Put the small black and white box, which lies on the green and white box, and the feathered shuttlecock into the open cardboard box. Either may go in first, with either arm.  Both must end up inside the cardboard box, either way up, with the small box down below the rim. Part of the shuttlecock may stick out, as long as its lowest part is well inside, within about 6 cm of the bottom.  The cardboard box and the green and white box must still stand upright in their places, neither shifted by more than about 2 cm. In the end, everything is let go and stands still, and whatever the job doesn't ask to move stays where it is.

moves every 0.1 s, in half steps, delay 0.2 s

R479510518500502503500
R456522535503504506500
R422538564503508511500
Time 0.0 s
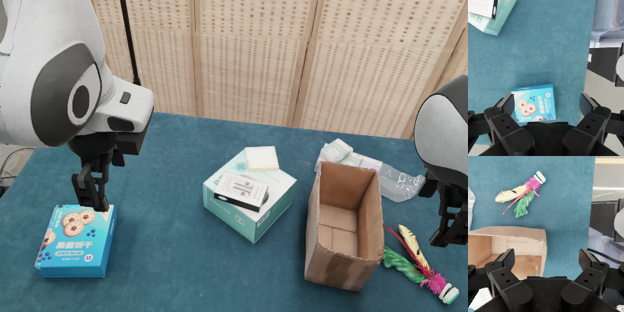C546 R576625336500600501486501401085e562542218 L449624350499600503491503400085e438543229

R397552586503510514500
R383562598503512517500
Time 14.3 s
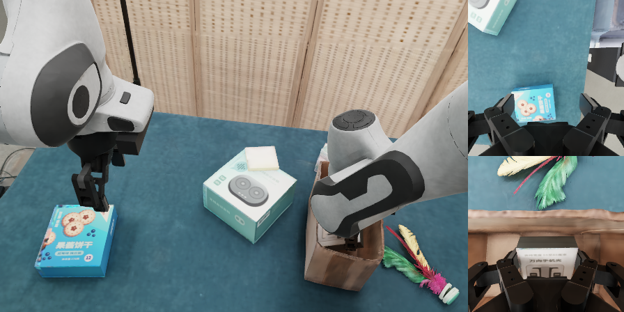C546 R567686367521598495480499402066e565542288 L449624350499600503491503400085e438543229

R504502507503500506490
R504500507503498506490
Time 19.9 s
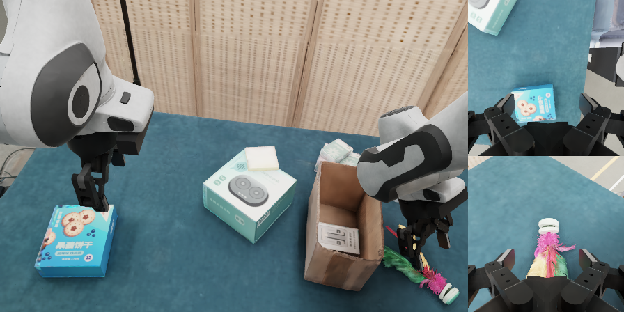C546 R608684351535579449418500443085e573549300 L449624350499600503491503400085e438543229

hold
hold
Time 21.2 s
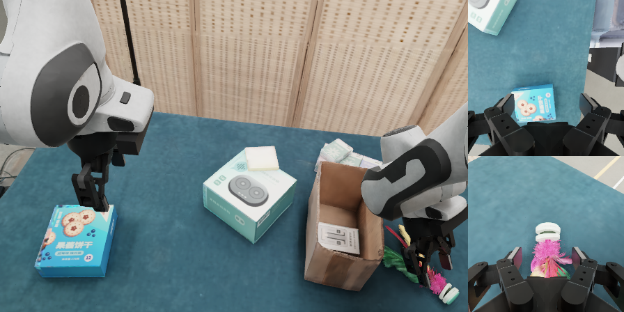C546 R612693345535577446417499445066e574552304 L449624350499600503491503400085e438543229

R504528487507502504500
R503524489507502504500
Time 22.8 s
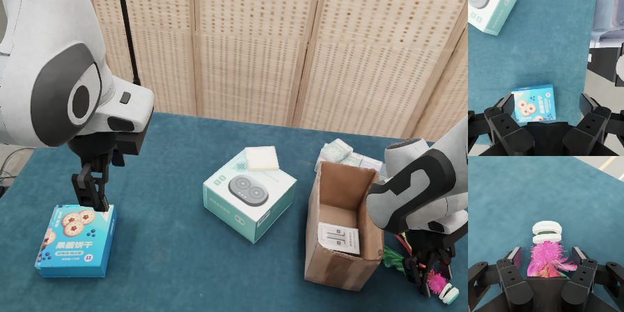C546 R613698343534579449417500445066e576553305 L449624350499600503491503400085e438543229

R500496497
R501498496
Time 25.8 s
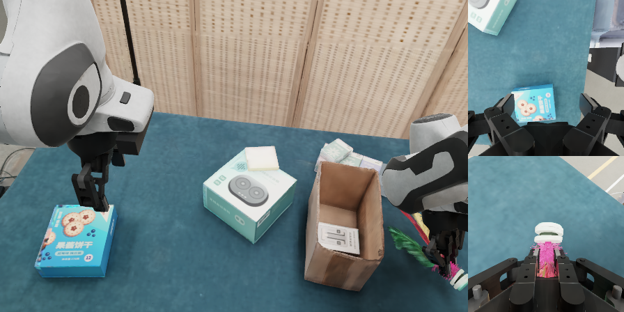C546 R615677346524587456423489437016e575542288 L449624350499600503491503400085e438543229

R428336501530466555490
R405354516531464554490
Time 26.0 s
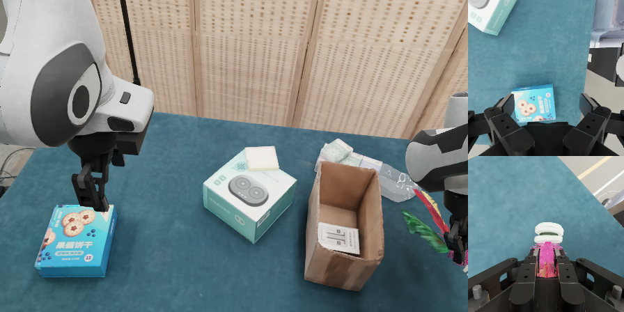C546 R615664346514592463429484432016e574538276 L449624350499600503491503400085e438543229

R377386533534462554490
R359412545535462552490
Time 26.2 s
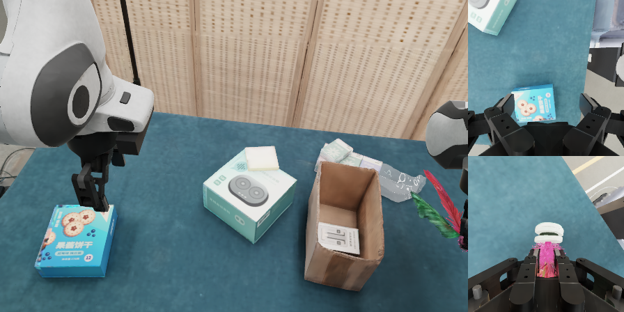C546 R610652348505596471436481425016e572535266 L449624350499600503491503400085e438543229

R344444554535462549490
R337466558537460548490
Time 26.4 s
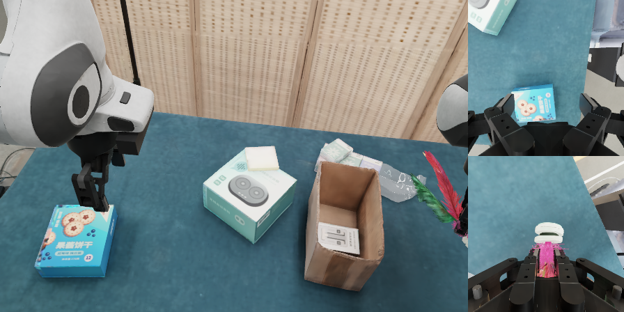C546 R602645351495598480445481419016e570534260 L449624350499600503491503400085e438543229

R340482561538462547490
R346492564541464544490
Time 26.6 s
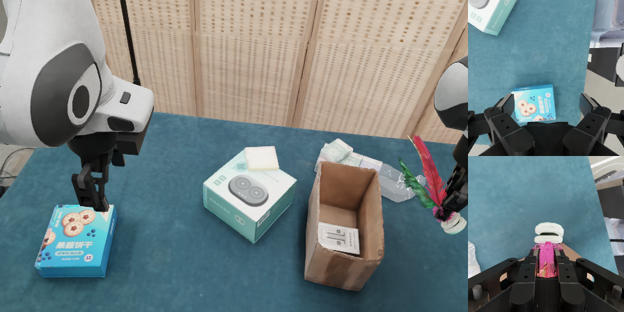C546 R591642356485598487455481413016e569534258 L449624350499600503491503400085e438543229

R366496558540468537490
R381496551537472531490
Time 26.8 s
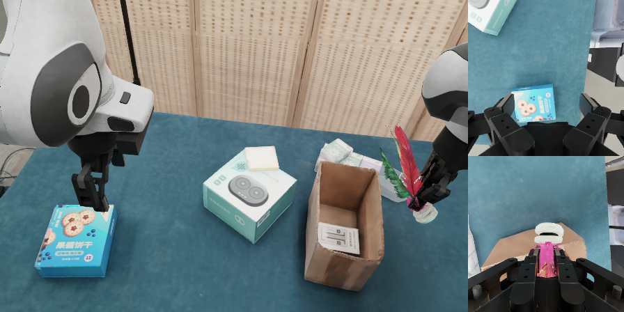C546 R579642361475597494464485408016e569534257 L449624350499600503491503400085e438543229

R404496543534478525490
R421496537528482523490
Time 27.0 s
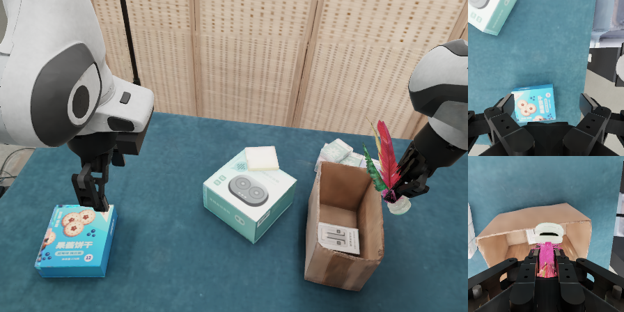C546 R571642365468595500472490405016e569534257 L449624350499600503491503400085e438543229

R446494525521486516490
R467494516516490510490
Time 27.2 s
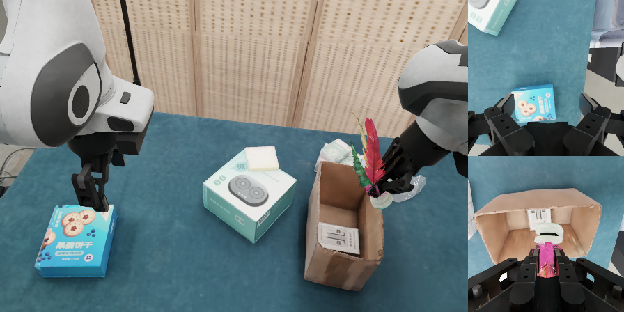C546 R565642367463593504476495403016e569534258 L449624350499600503491503400085e438543229

R480494511510494507490
R484494510508496506490
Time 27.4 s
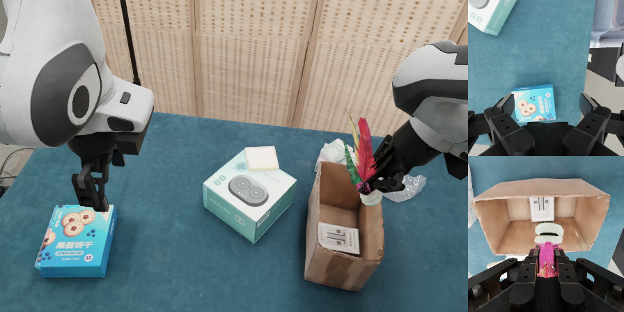C546 R563642368461592506478497402016e569534258 L449624350499600503491503400085e438543229

R486494508508496506490
R484494507508496506490
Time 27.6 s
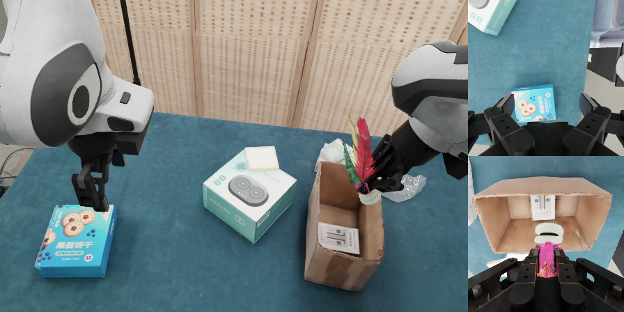C546 R563642368461592506478497402016e569534258 L449624350499600503491503400085e438543229

R486496506507498504490
R490496501
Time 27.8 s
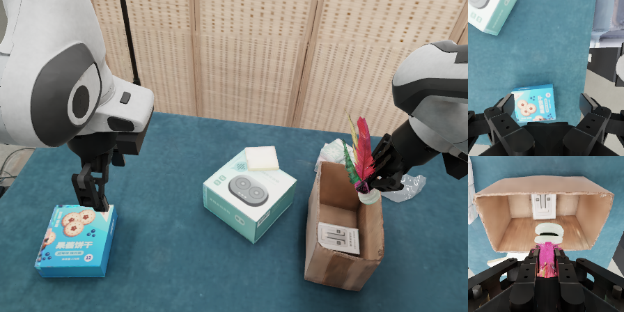C546 R562642369460591507479499402016e569534258 L449624350499600503491503400085e438543229

R494496500
R499496499
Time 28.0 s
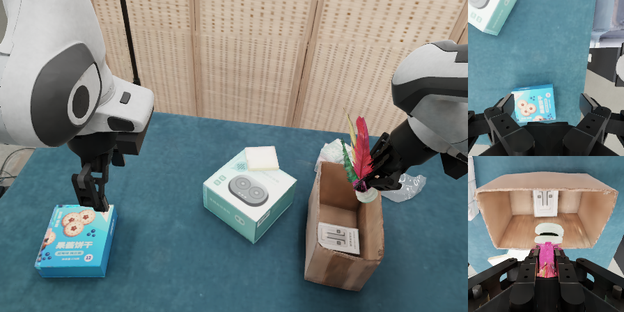C546 R561642369459591508480500402016e569534258 L449624350499600503491503400085e438543229

R500496497
R500496497
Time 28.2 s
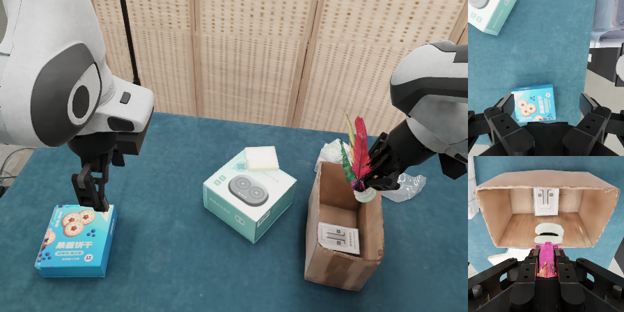C546 R561642370459591508480500402016e569534258 L449624350499600503491503400085e438543229

R500496497
R500496497
hold
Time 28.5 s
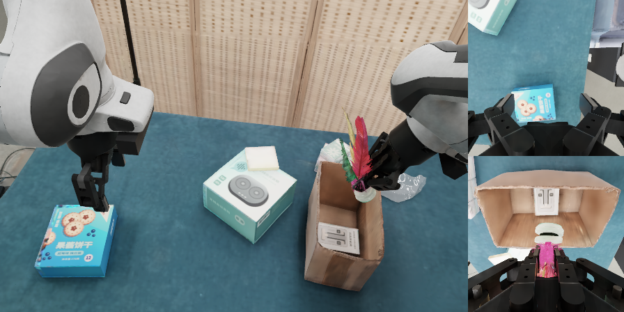C546 R561642370459591509480500402016e569534257 L449624350499600503491503400085e438543229

hold
hold
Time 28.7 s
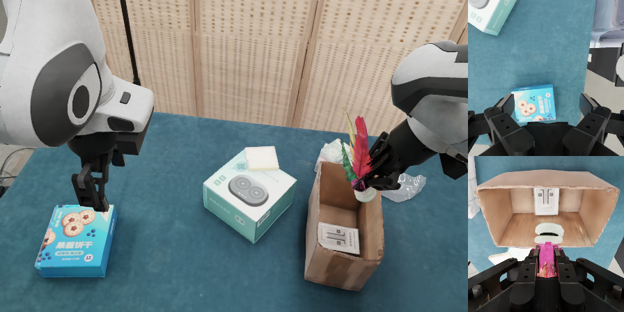C546 R561641369459591509480500402016e569534257 L449624350499600503491503400085e438543229

hold
hold
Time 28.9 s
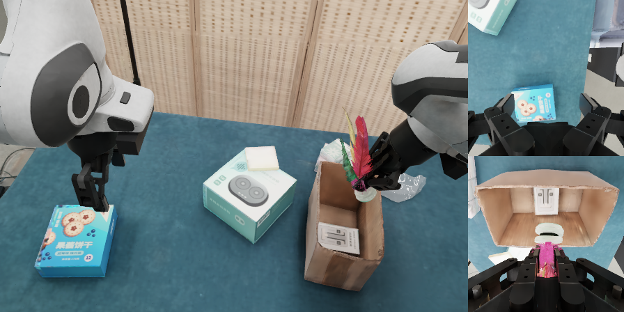C546 R561641369459591509480501402016e569534257 L449624350499600503491503400085e438543229

hold
R501522501
R501544501
R500572503
R500596506
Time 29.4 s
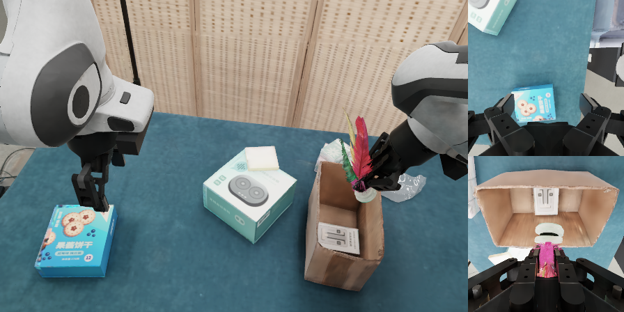C546 R561642369459591509479501402016e569534257 L449624350499600503491503400085e438543229

R500588506
R500594508
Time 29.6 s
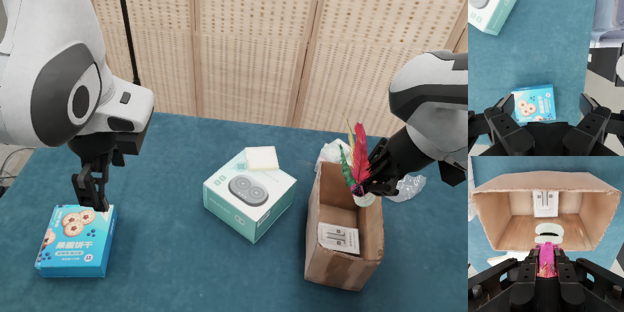C546 R561649368458590510479501402016e569534260 L449624350499600503491503400085e438543229

R500596511
R500582511
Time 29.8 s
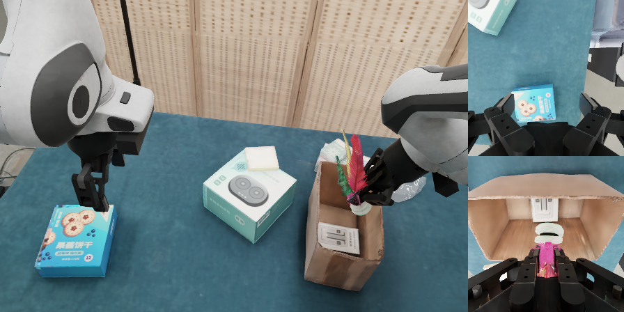C546 R561655368459590510479501402016e569535264 L449624350499600503491503400085e438543229

R500582511
R500578511
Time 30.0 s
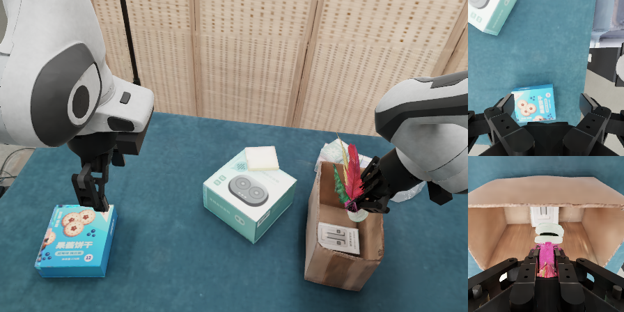C546 R561660368458590510478501402016e569535267 L449624350499600503491503400085e438543229

R500572511
R499554510
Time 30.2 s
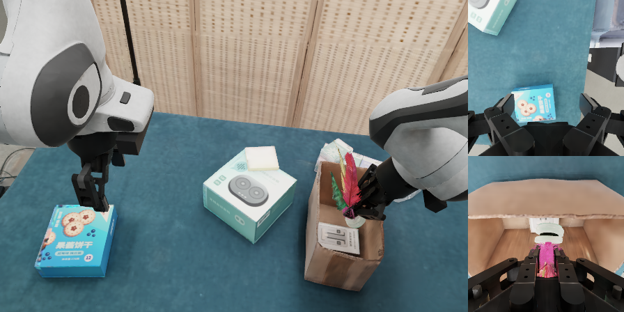C546 R561665368458590510478500402016e568536271 L449624350499600503491503400085e438543229

R497548511
R496542513
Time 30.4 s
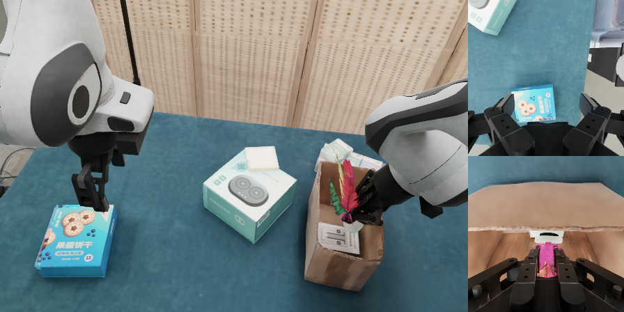C546 R561669368459591509478500402016e568536274 L449624350499600503491503400085e438543229

R496538513
R496536513
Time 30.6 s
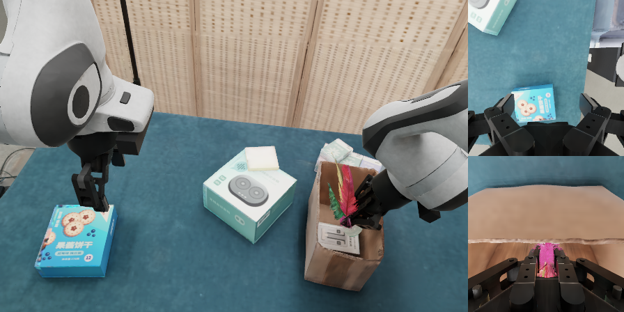C546 R561671368459591509478500402016e568537276 L449624350499600503491503400085e438543229

R494534514
R494532514
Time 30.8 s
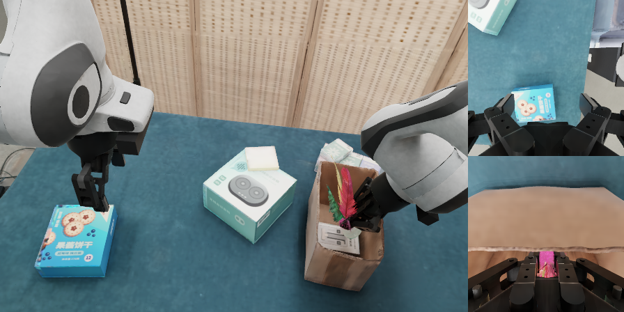C546 R562673368459591509478500402016e568537278 L449624350499600503491503400085e438543229

R493532516
R493532516
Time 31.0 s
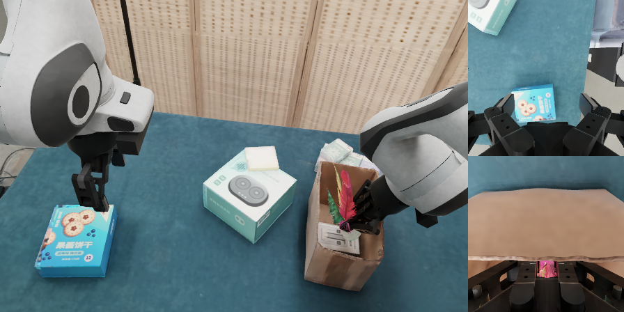C546 R562675367459591509478500402016e568538279 L449624350499600503491503400085e438543229

R493526516
R492520517
